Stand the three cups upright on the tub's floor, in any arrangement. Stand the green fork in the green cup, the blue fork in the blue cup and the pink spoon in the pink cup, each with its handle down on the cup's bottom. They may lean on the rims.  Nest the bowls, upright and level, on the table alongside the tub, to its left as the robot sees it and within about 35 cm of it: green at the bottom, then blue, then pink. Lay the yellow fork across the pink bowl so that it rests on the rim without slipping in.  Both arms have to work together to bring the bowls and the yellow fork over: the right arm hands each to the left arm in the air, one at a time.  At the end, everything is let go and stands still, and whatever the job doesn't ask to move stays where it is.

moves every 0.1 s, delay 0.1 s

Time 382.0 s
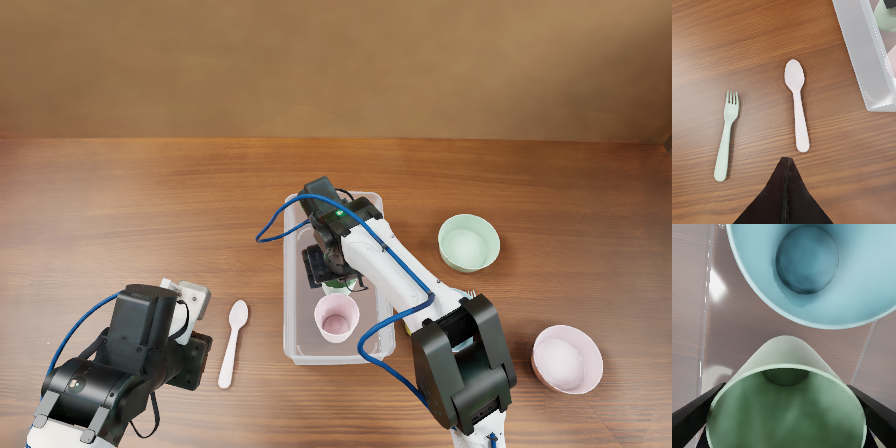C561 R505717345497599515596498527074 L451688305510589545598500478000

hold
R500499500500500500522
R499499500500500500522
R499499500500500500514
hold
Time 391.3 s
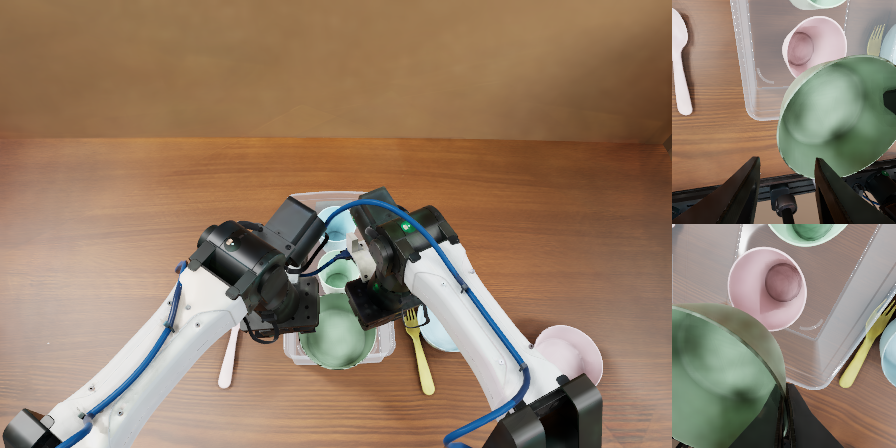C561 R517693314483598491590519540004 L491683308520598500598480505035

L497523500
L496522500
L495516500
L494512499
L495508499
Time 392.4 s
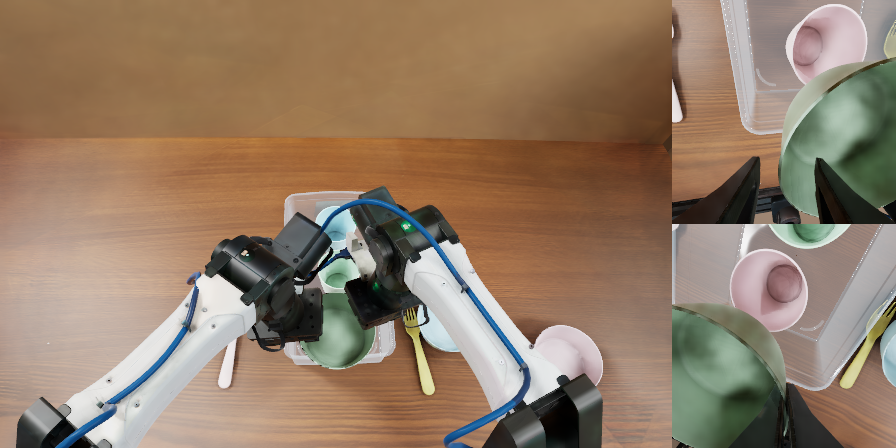C561 R517693314483598491589519540004 L491691308519598498598481505035

hold
L499500501501499500465
L499499501501499500465
L499499500501499500489
L500498499
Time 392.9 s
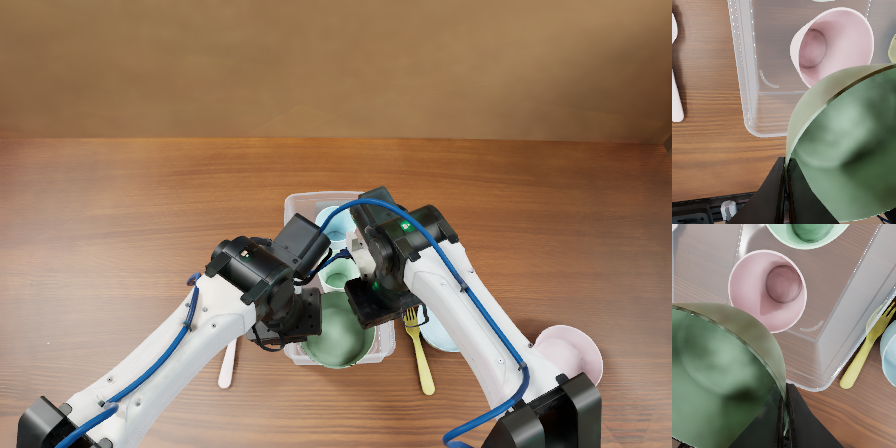C561 R517693315483598491590519540004 L490692308518598499598482508003

L501498499
L501498499
L501498499
L500498499
L500498499
L500498499
L500498500
L500498500
L500498500
L500498500
L500498500
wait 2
R501500499500500500533
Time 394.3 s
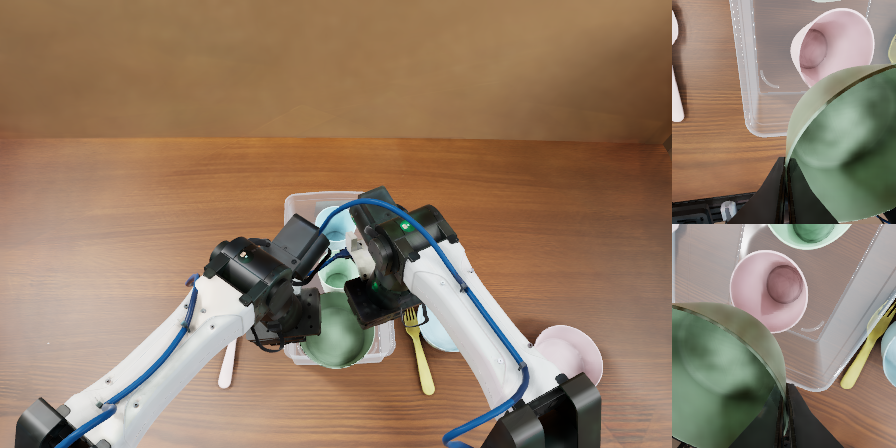C561 R516693315483598491590519540004 L490692308518598499598482508003

R501500499499500500533
R502501499499501499519
R502501500 L501502500498497500498
L501503500498496500498
L501502500498496500498
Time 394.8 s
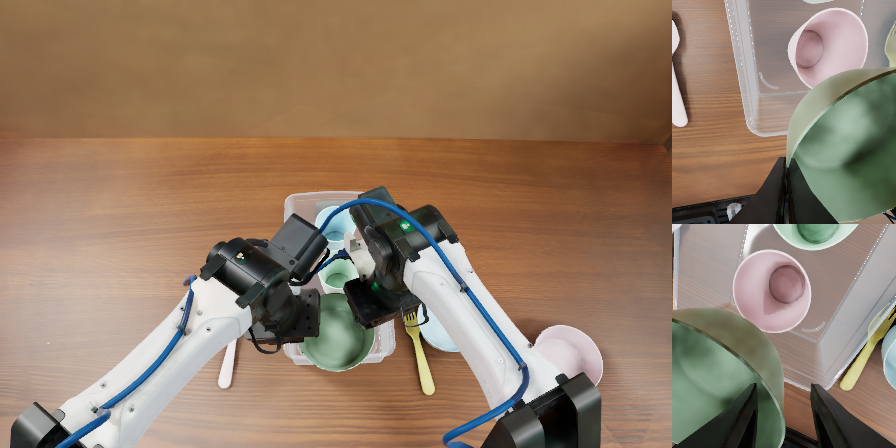C561 R516693315482598491589520542035 L490691308519598500598481503003

R506485505501503500500 L501502500498497500498
R511470510502504500500 L501502501498497500498
R534464514505508501500 L501502501
R557468516506511501500 L501502500
R573499511502513500500 L487499509499498500498
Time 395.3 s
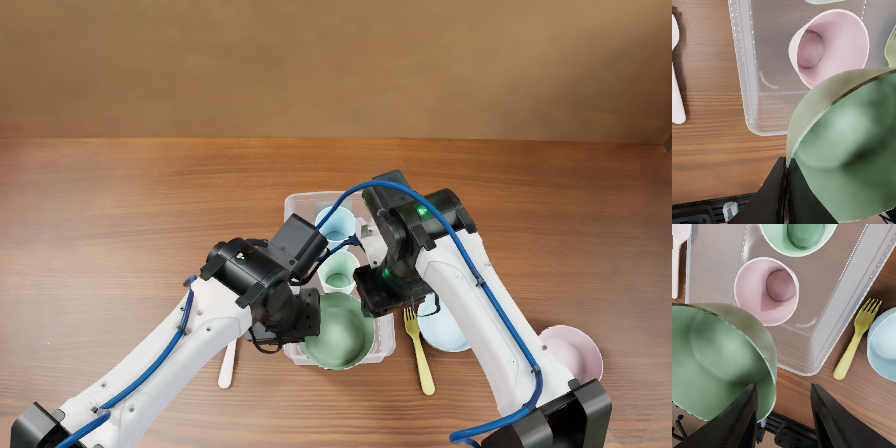C561 R522685317482598492591520536035 L490691308519598500598481506003

R574521509501511500500 L472496517500497500498
R570541503499510499500 L453492530501496500498
R566550502498509499500 L441487538503498500498
R563549502499508500500 L436491541503500499498
R563549502499508500500 L434500540503502499498
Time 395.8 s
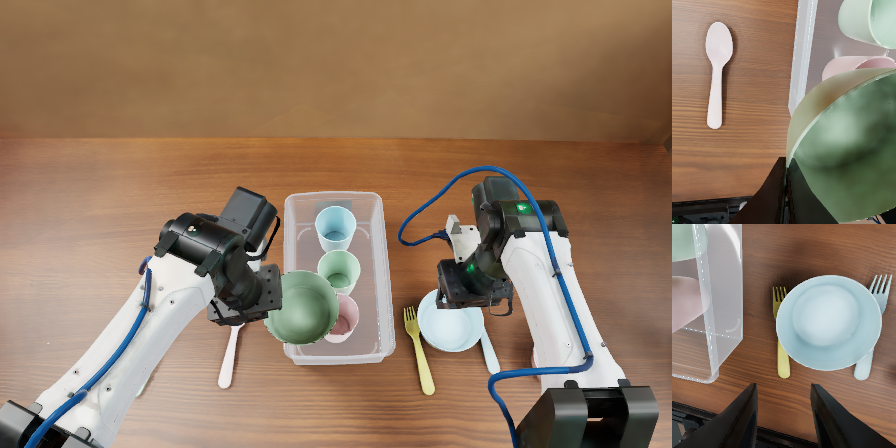C561 R552697322480598496597520516035 L474689317519598501597481517003

R549544500498505500500 L435515535501502500498
R535538497497503500500 L436525531500503500498
R517522496 L440534530500503500498
R508512495 L443540532502503499498
R504507494 L447544530502503499498
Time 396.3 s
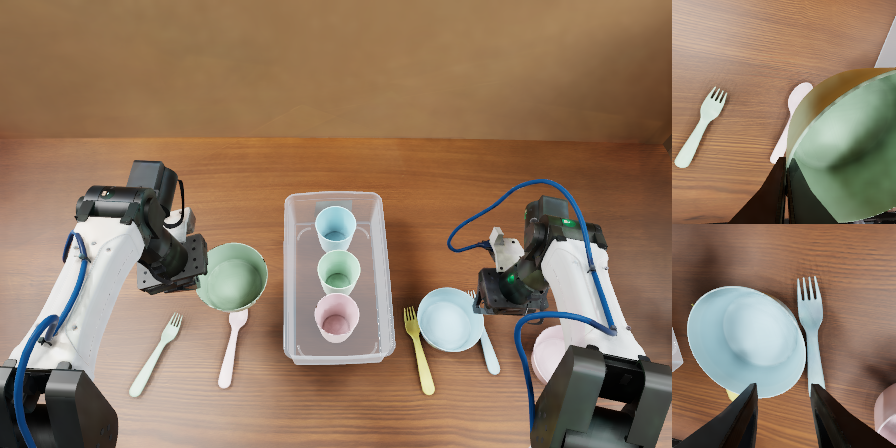C561 R568710325480598498598520507035 L445698331518598500595482524003

R503507494 L448547526501502499498
R503507494 L462540520500503499498
R503505495 L473531516500504500498
R503502498 L488514513502505500498
R502501499 L494503511503504500498
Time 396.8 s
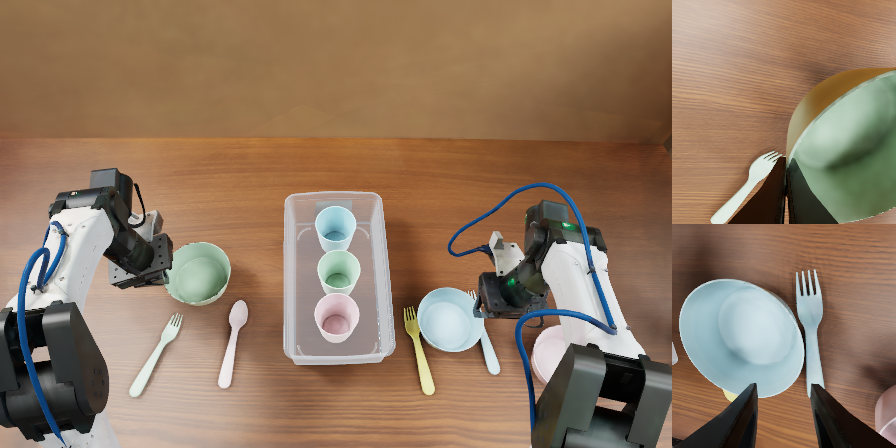C561 R569711323480598497598521508035 L429715339519598498595482526003

L495497509504503500498
L496498508503502500498
L496499507503502500498
L496499507503502500498
L496499505
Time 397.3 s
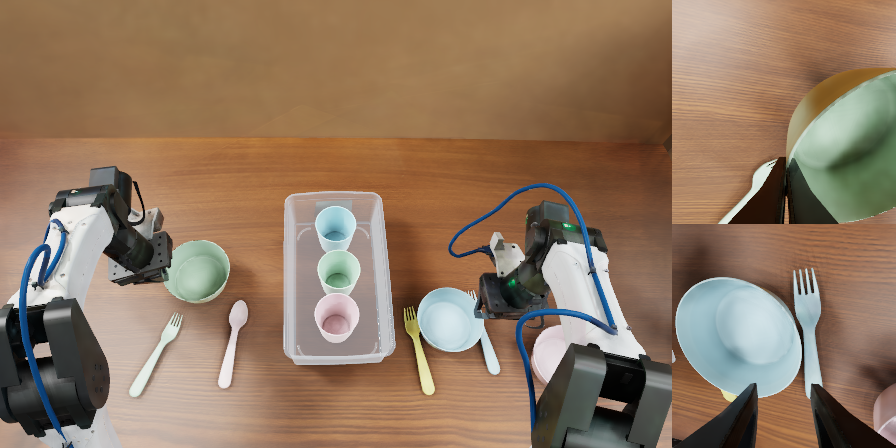C561 R569712323480598496598520508035 L428715341519598500596482523003

L498500503
hold
hold
hold
hold
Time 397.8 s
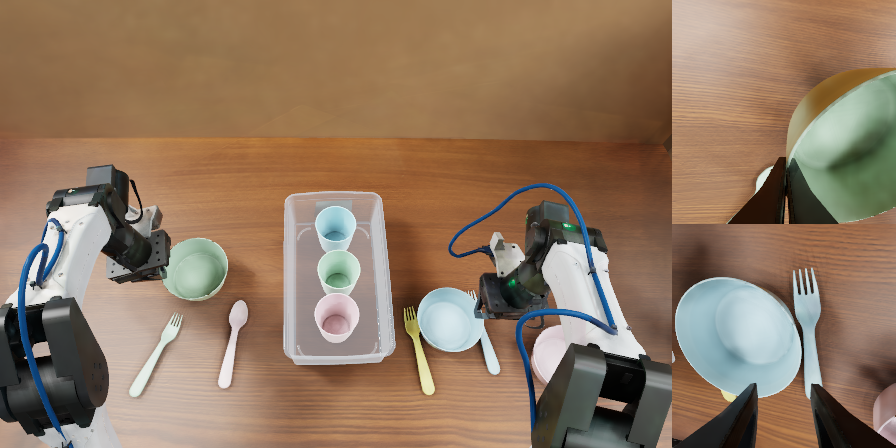C561 R569712323480598496598520508035 L427715342519598501596481522003

hold
R499512502 L500508500
R499525504 L500517500
R498530502498499500500 L501523496
R497530499497499501500 L502527489495500499498
R498524499 L502522487494500499498
R499520499 L502514488495499499498
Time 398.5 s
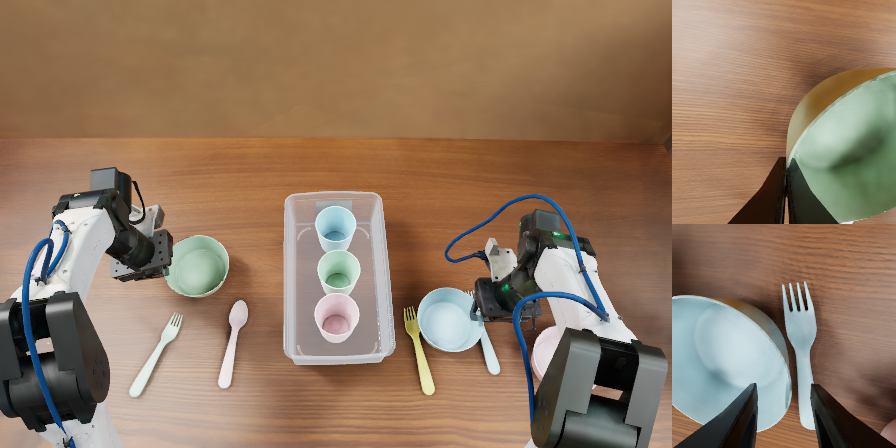C561 R570721325481598498598519508035 L427720345519598504596481521003

R499513499 L502509489496499499498
R498507498 L502507490497499499498
R499503499 L502507489497500499498
R499503500 L501507489496499499498
R499503500 L501504492
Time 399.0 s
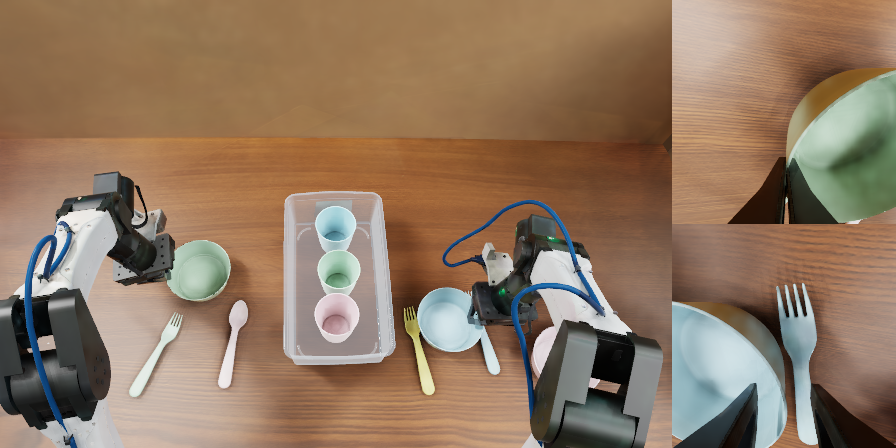C561 R570724325481598497598520508035 L427722343519598502596481521003

R499502500 L500501496
R499502499 L501501496
L500500497
hold
hold
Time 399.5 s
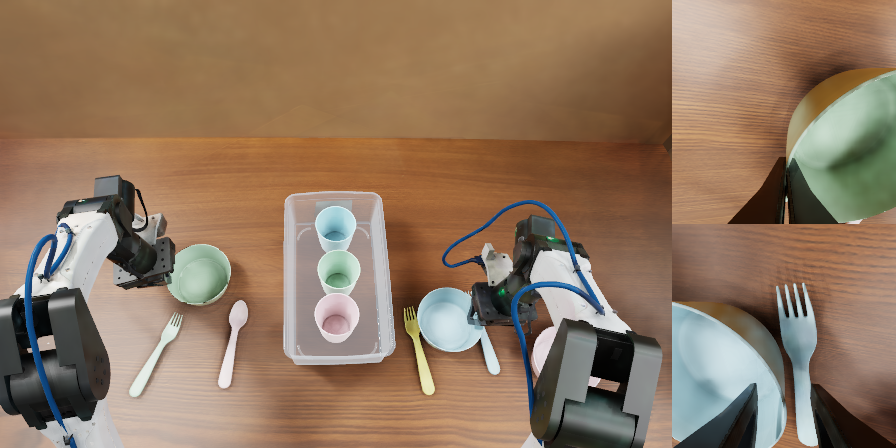C561 R570725325480598497598520509035 L427723342520598501596481522003

hold
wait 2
R499500500500501500464 L500499500501500500534
R499500500500501500464 L500499500501500500534
R499500500500501500489 L500499500500500500520
L500498501
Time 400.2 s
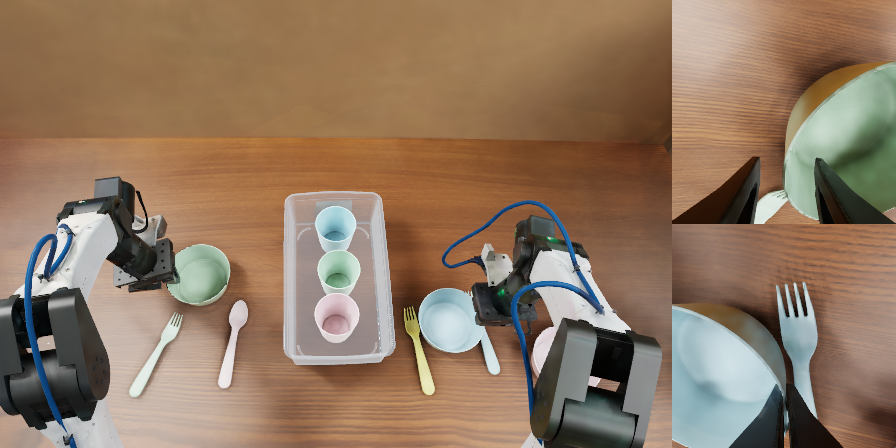C561 R570725325480598497598520509004 L427724342520598500595480522035

L499498502
L499498503
L500498502
L500498502
R500482505502500499497 L496479505504500501500
R501463510505500499497 L491460508506500502500
R491440509506497499497 L507443501507503502500
R481422511509495499497 L524432494508505502500
R467413508510492498497 L538434479506507502500
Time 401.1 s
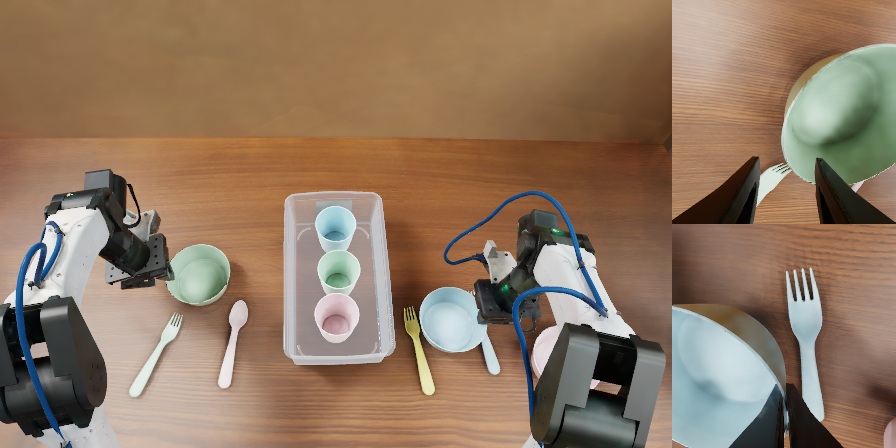C561 R568717323480598493597521508004 L427714339520598500595480523035

R458413505509490499497 L547440473505508501500
R447425500508490500497 L549447468503507501500
R440435498508490500497 L549453464502505501500
R429454493506491501497 L552462460500505501500
R423469490505492501497 L553468456500504501500
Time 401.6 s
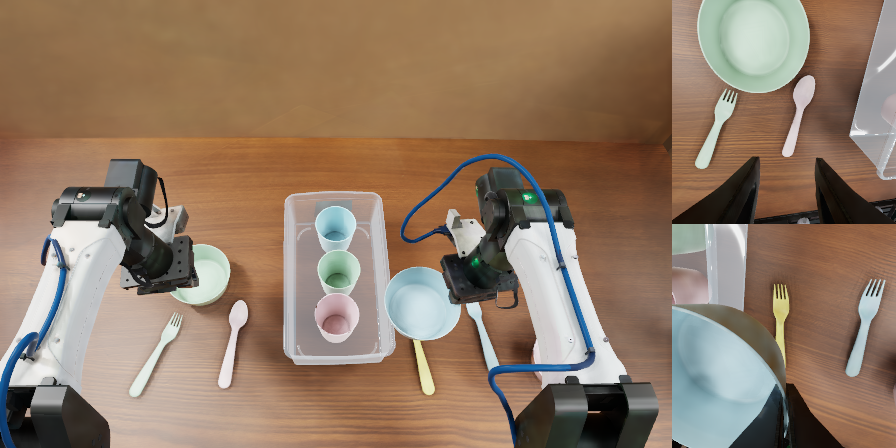C561 R547691323481598494595520525004 L447690327520598502597480511035

R421488486502494501497 L554475454499503501500
R421500486500495501497 L553481453499502501500
R423507487500496500497 L541491463497500502500
R423511488499496500497 L529499472495498503500
R438508492 L513504485496496503500
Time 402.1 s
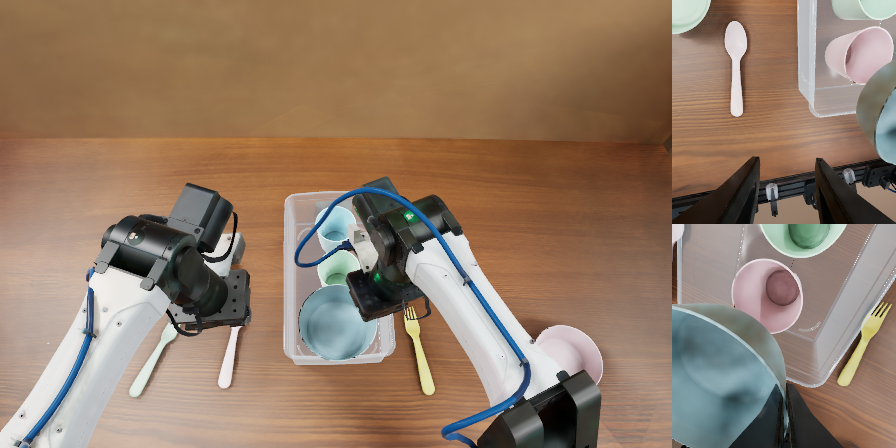C561 R514691316483598490590519540004 L470679310523597501597477503035

R454503498501501501497 L505505492497497503500
R475496503502503501497 L500504496498498503500
R487493505503502501497 L499504496499500503500
R492491505503501501497 L499504497499501503500
R494491505503500502497 L499504497499501503500
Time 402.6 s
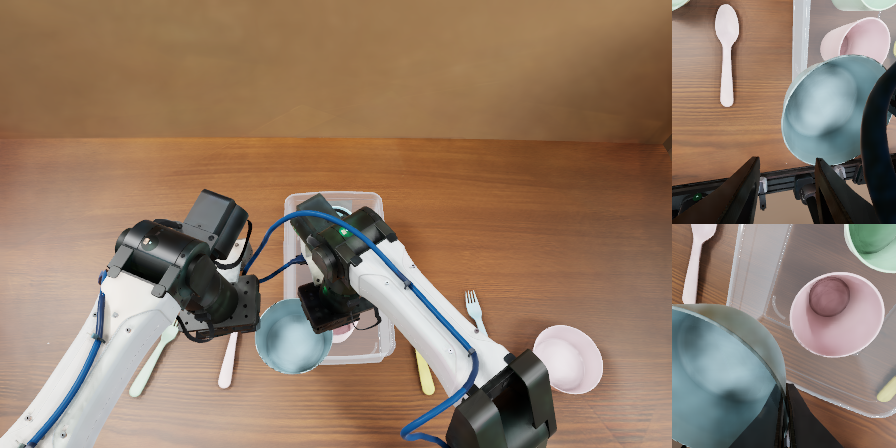C561 R500695313485598488590519540004 L472679308522597499597478507035

R494491505503499502497 L499503497499501503500
R494492504503499501497 L499503498
R495493503 L499502499
R498497501
hold
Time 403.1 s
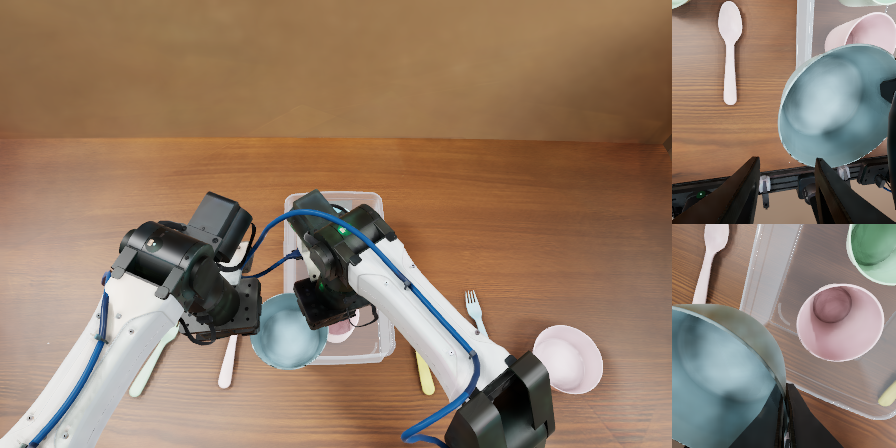C561 R498693314483598490589520540004 L472680307520598499598480507035

hold
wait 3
L501511503501501501500
L502521505502501502500
L502524506
L501520506
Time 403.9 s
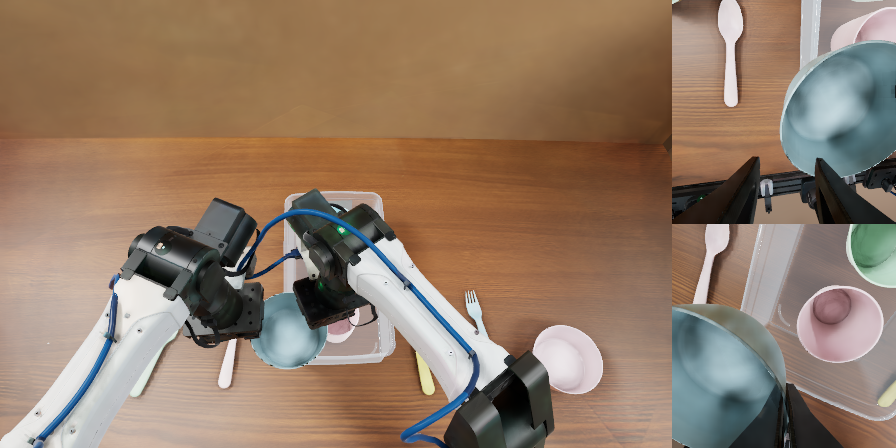C561 R498693315483598491589520540004 L472684307518598498598482506035

L500516506
L500515506
L500509505
L500504505
L500501505
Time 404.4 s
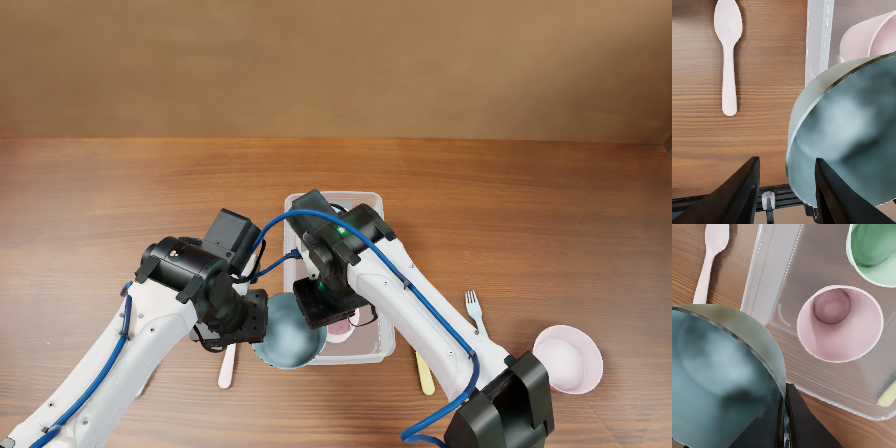C561 R498693315483598491589519540004 L472690307517598498598483506035

L500501505
L500501505
L500501505
L500501504
L500502502
hold
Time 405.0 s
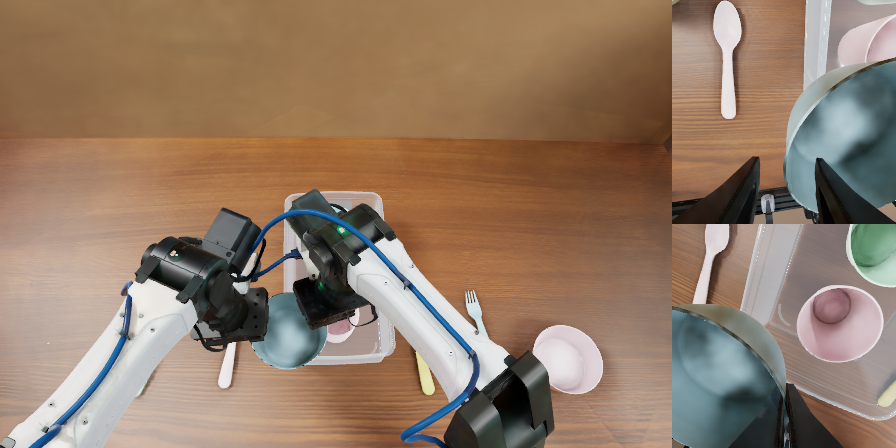C561 R498693315483598491589519540004 L472691308518598499598482505035

hold
hold
L500500500500499500464
L500500500500499500464
L500500500500500499489
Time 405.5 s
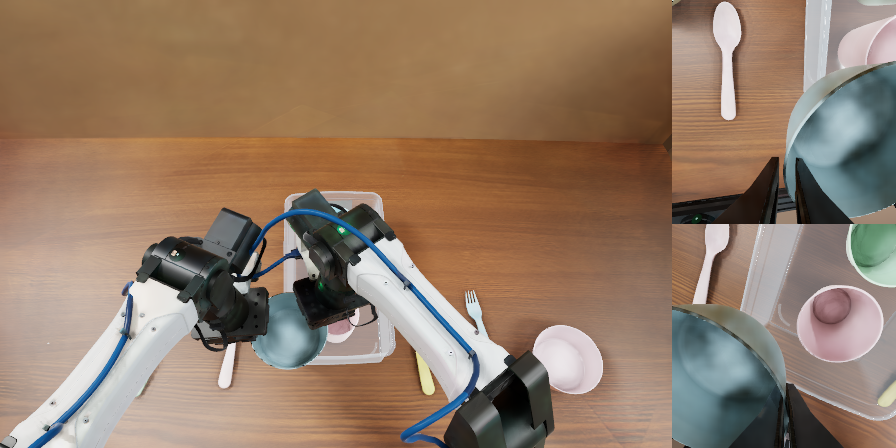C561 R498693315483598491589519540004 L472691308517598499598483506007

hold
hold
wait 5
R500500500500500500533
R500500500500500500533
R500500500500500500519
